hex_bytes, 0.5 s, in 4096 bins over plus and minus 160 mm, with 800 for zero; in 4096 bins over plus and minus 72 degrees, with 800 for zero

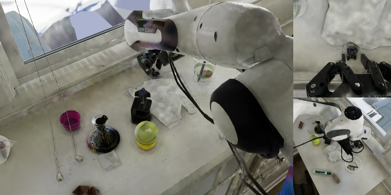R 23 715 777, -11 98 14, -79 0 -61, 44. Camera 744, 0 74 67, 100 0 0

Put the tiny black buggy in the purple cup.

8148058427FA802808818
